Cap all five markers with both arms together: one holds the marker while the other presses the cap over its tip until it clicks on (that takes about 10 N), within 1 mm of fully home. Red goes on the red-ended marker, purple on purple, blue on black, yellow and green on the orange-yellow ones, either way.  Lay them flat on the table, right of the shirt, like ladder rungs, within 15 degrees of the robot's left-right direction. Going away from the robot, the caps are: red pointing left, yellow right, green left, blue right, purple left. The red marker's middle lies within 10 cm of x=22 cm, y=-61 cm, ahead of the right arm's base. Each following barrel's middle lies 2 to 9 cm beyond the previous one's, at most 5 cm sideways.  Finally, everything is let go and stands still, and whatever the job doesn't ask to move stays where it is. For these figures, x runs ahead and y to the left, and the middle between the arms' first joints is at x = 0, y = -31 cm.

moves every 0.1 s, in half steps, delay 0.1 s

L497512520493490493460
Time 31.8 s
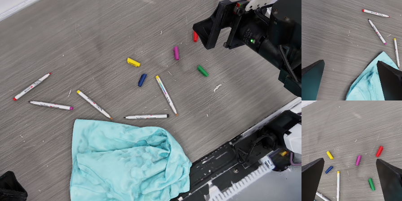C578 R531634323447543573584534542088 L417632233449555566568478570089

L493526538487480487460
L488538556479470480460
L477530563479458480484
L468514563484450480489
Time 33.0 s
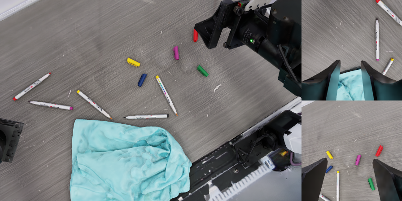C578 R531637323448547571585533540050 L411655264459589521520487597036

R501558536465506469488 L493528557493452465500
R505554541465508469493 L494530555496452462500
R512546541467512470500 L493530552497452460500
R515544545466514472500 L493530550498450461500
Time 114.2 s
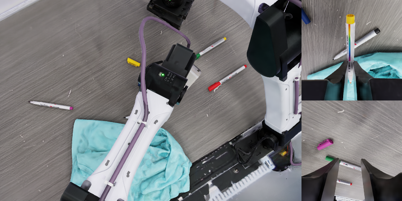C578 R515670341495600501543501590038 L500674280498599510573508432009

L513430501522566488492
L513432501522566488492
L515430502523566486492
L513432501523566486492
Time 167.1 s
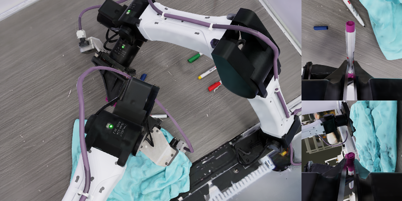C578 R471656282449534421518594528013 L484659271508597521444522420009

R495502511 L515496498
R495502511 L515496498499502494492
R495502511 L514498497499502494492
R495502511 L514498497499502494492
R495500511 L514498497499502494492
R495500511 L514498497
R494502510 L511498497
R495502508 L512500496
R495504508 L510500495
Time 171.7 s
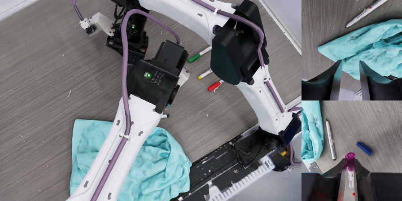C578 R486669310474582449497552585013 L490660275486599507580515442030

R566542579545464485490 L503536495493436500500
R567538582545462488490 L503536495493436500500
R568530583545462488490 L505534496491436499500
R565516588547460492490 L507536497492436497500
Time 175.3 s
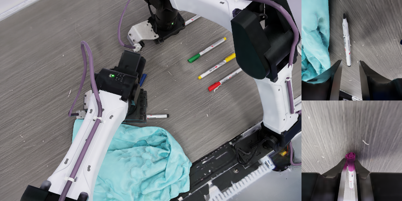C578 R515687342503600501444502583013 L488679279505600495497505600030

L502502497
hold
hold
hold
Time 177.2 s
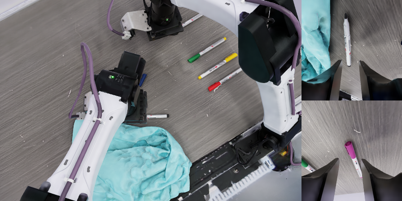C578 R511678341501600505471496596038 L488680279505600495496505600030

R494480475499564502500
R495488474497564501500
R493492474497564501500
R491496473497564501500
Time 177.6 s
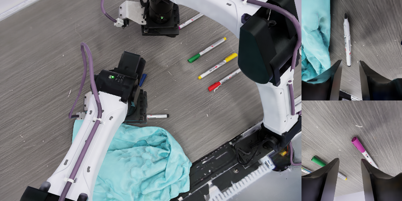C578 R510675338501600504496497600038 L488680279505600495496505600030

R491498473496564500500
R491500473496564500500
R488500474496564500500
R488500474496564500500
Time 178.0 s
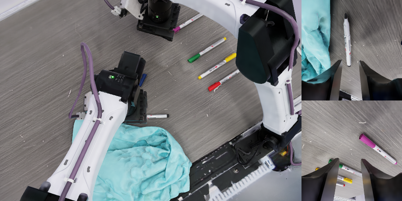C578 R509674335502600501528498596038 L488680279505600495496505600030

R486498473497564501500
R486498473496564502500
R486498473496564502500
R484498473495564504500
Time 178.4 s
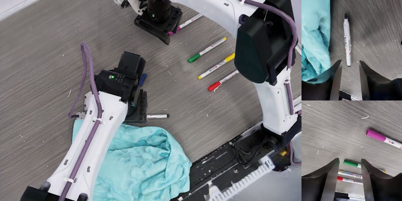C578 R508674332503600500554499584038 L488680279505600495496505600030

R484496473497564505500
R484494473497564505500
R485492472496564507500
R487492468496564507500
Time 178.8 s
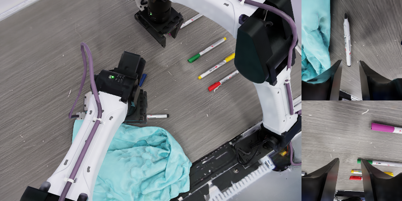C578 R506674330502600499573499568038 L488680279505600495496505600030

R488490467496564507500
R487482468499564509500
R482474472501564513500
R480470476505564515500
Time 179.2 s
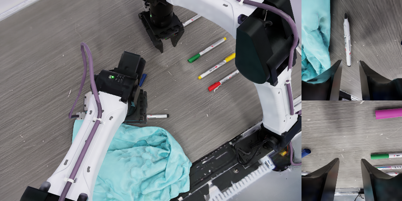C578 R506676326503600494589499545038 L488680279505600495496505600030

R476472478505564515500
R475476480505564515500
R475480480506564513500
R475480480506564513500 L499514497496498500500
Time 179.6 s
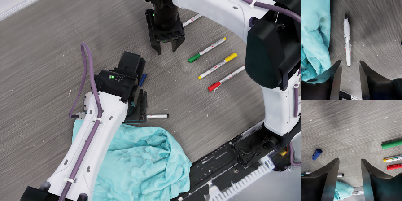C578 R506674323500600495598501518038 L488680279505600495496505600030

R475480480506562513500 L500526496492496502500
R475480487508546514500 L500528496492496502500
R478480491506542513500 L501536494489496503500
R479482492506538513500 L498544492486496503500
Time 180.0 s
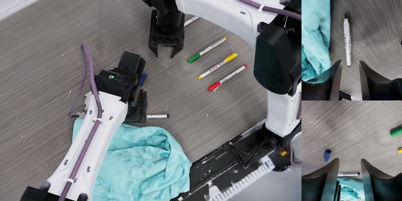C578 R505673321498600497600502493038 L488680279505600495496505600030

R480484490507538511500 L498550492486496503500
R483484489505532510500 L498548492486496503500
R483482489507530511500 L498544492486496503500
R483482489507530511500 L498542492487496501500
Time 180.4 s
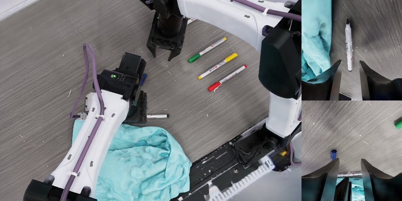C578 R504672320496600498597503477038 L488683278504600492496508600030

R486484489505532510500 L499544490486496503500
R485482490505532510500 L499544490486496503500
R486484496505524510500 L500538493489496503500
R490486496506516509500 L499532494492496502500
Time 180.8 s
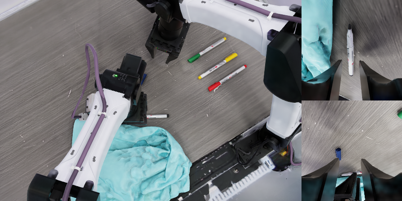C578 R503672318494600499593505463038 L488686277504599489496511599030

R491486499506508509500 L500526496492496502500
R491488499505506508500 L500524496492496502500
R491488499505504508500 L500524496492496502500
R494488499505502508500 L499524497492496502500
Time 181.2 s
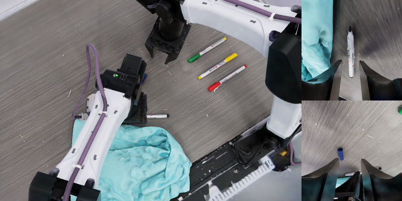C578 R502672318494600500592505460038 L488686277504599489496511599030

R494488499506502506500 L499522497494496501500
R494490499504500505500 L500512500
R494496501 L501504503
L501504503
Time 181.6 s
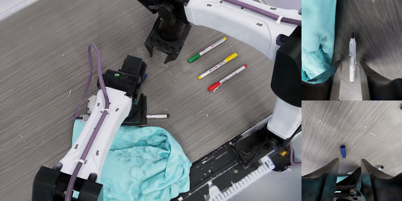C578 R501669318490600503591510460038 L488689276503599486495514599030

R503506499 L501504503
R503506499 L501504503
R503504499 L501504503
L501504503
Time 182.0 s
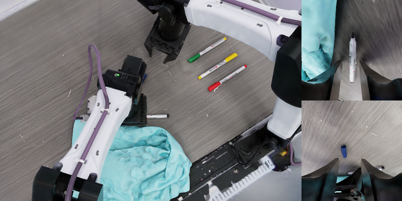C578 R501670318490600503591510460038 L488689276503599486495514599030

L501504503
L501504503
L501504503
L501504503
L501504503
L501504503
L501504503
L501504503500500500470
L501502503500500500470
L500502500500502500480
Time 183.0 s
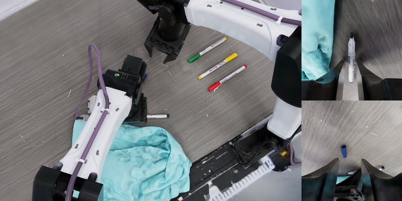C578 R501670318490600503591510460038 L488689277504599487494514599009

L499500497497502501492
L499500497497502501492
L499500497497502501492
L500476504506502499492
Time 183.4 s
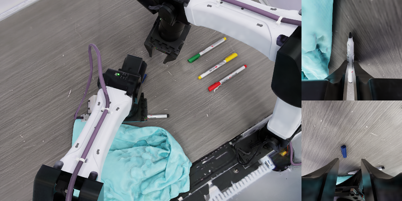C578 R501670318490600502591510460038 L488689277504599486494514599009

L503452511514502497492
L501426517525508494492
L500402523535514493492
L495394527545526493492
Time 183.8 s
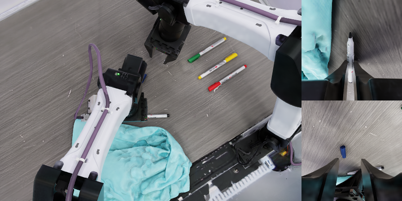C578 R502670318491600502591509460038 L489688277504599488495513599009

L490398527551536494492
L484420525553544495492
L478438524552548497492
L475446529550548496492
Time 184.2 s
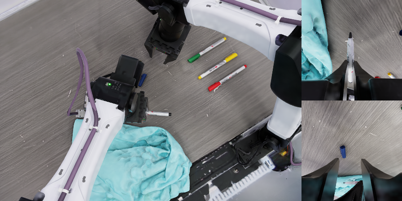C578 R502670318491600502591509460038 L489678279509600504509495599009

L473444535554548493492
L476438539556550490492
L481434538556552486492
L486430538556552483492
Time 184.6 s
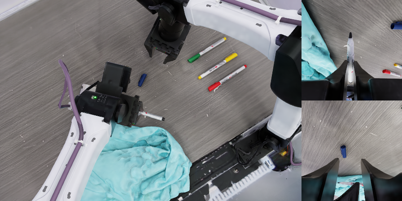C578 R501670318491600502591509460038 L485676280515597519530478593009

L488430538555554480492
R488508493 L490432534554554477492
R475516484 L493430531555554476492
R461524476 L494428529555554473492
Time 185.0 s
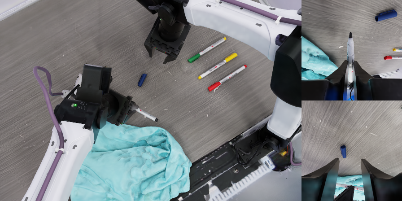C578 R501670317491600502591509460038 L483674283527592528544463582009

R451530472 L496424528555554473492
R445530475 L496422528554556470492
R442530480504506505500 L497424524555556468492
R448536484505506503500 L496428521552556466492
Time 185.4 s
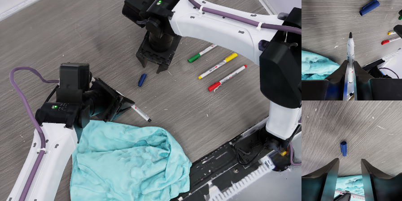C578 R496675311493600499592506462038 L481670285545583534552445565009

R455538489503506502500 L496434521547554466492
R470532495503506499500 L503444518539544472492
R483530504503506499500 L503444521538540474492
R491526506502506497500 L503440514535536475492
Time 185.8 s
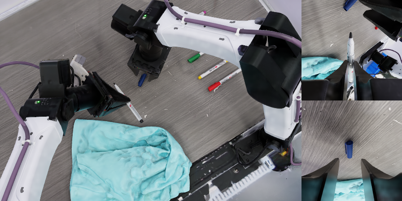C578 R490681307494600498592504462038 L479667287562571533554430547009

R496526507 L500440514532534475492
R499524506502504497500 L495446511527528479492
R499522506502502497500 L496450507524526480492
R500520507 L498450503523526479492
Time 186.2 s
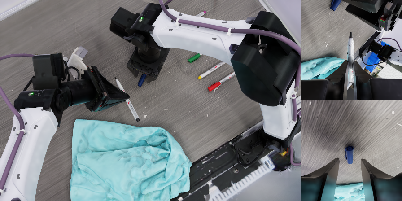C578 R490684307497600497592502460038 L479664289573562529552422534009

R501522506502502497500 L497448505524526477492
R501522506502502497500 L494448506524526477492
R501520506 L494450501523524479492
R500516507 L497454501520518484492
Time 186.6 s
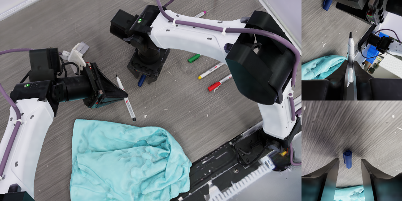C578 R491687307499600496592500460038 L478663290580555525549417526009

R499510506 L499456497517514487492
R499508506 L501458498515510491492
R499508506 L499458502515506491492
R500508507 L498460503515506491492
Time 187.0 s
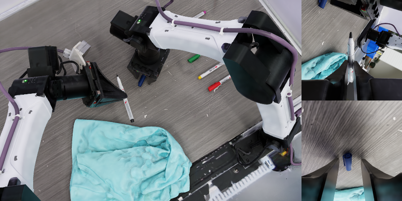C578 R490687307498600496592500460038 L479662289582552522548415523009

R501508506 L498464503514504492492
R502506504 L497470505512502496492
R506506501 L498476503508500498492
R507506500 L501482503
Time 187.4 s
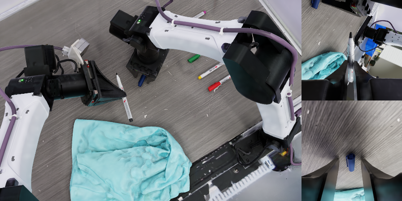C578 R490687308497600497592501460038 L478660290584549523545413520009

R507504497 L501484503
R507504497 L501486503
R507504497 L499488502
R504502498 L499494502
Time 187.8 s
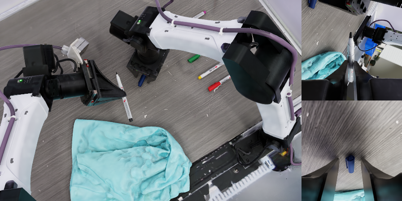C578 R490688308498600498591501459038 L478657290584548523545412518009

R502502497
L501506503
L499506502
L500506500
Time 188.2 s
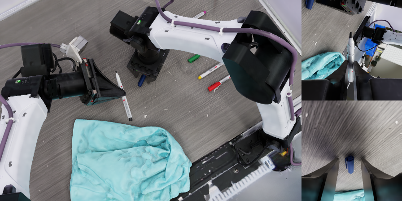C578 R490688308498600498591501459038 L478657290584548524545412517009

L500506500
L500506500
L501506498
L501506498
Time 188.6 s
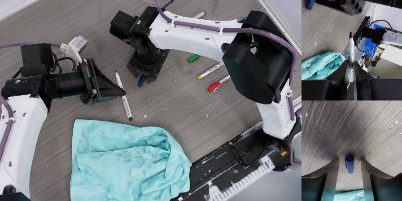C578 R490688308498600498591501459038 L478656290584548524545412517009

L500506500
L501508498
L501506498
L501506498
R502500497498500499462 L499506497
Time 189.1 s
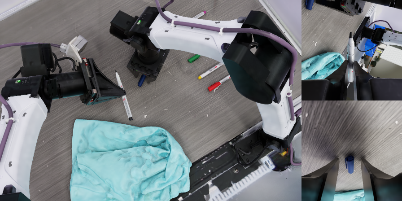C578 R490688308498600498591501459038 L478656290584548525545412517009

R502500497498500499462 L499506497
R500500500498500499475 L499506497
R500500500498500499488 L499506497
R500500500498500499488 L499506497
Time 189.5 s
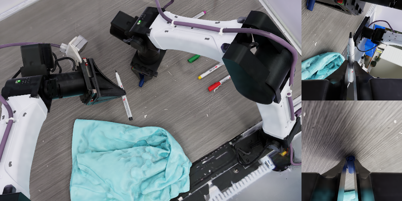C578 R490688308499600497591500459013 L478656290584548525545412517009

R499500502500500500488 L499506497
L501506498
L499506497
R492480505504500505490 L501506498
R487460509505500510490 L500504500
R483436513510498518490
R478410517515496526490
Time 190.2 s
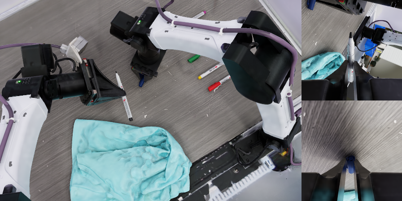C578 R490688308498600497591500459013 L478657290584548524545412518009

R474398526519488538490
R472394530522480547490
R473406532522472552490
R474422538520468555490
